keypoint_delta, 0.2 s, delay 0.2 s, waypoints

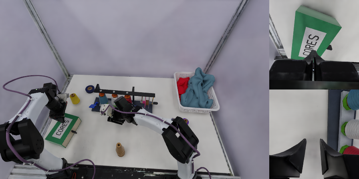R -117 765 393, -66 71 26, 12 -24 96, 36. L -427 738 365, 0 99 11, 100 -1 4, 0. Camera 849, 0 77 63, 100 0 0

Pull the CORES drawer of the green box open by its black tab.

R437483488481481522491467526 L461503501498502477498502479
